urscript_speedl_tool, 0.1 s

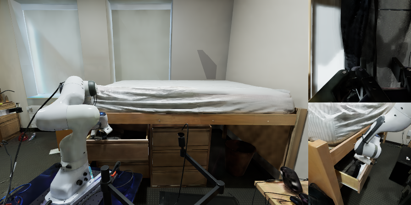R -476 686 1317, -12 92 38, -14 -39 91, 44. Camera 1357, 0 22 97, 100 0 0

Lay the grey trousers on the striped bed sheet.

speedl(in_tool([0.000, -0.005, 0.005, 0.00, 0.00, 0.00]), a=5)
rq_move(128)
